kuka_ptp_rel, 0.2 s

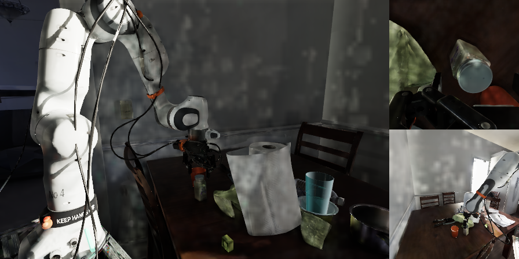R joints 2 11 -5 -142 4 154 -20, 480 -27 107, 1 1 -100, -25 97 0, 88. Camera -129 -614 497, 69 69 -21, 70 -71 -2

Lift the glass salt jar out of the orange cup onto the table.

PTP_REL {A1 -0.24, A2 -3.74, A3 0.07, A4 0.29, A5 -0.99, A6 -4.03, A7 0.66}
GRIP(88.2)
